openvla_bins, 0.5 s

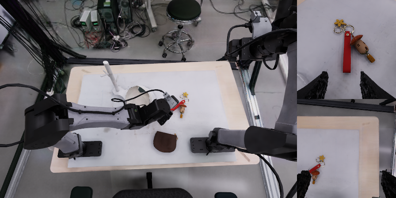R 329 -158 525, -1 -7 100, 100 -3 0, 94. L 92 45 694, 59 -15 79, 61 72 -32, 45. Camera 737, -1 -40 -92

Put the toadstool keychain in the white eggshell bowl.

128 128 128 128 128 128 255 128 128 128 129 128 128 117
